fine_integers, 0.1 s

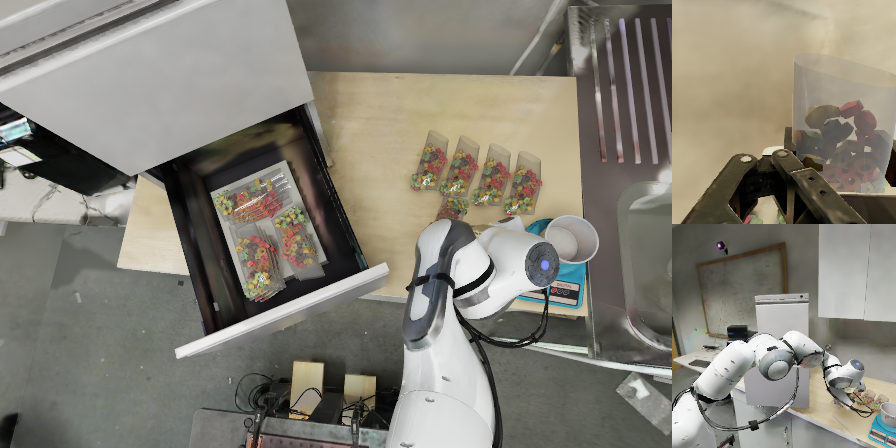R 639 -362 51, 34 27 -90, 29 88 37, 60. Camera 438 -208 952, 24 12 -96, 3 -99 -11
63893,-36241,5138,5060,27583,4832,5997

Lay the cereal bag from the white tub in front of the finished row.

63199,-34336,4556,4650,27515,5062,5934
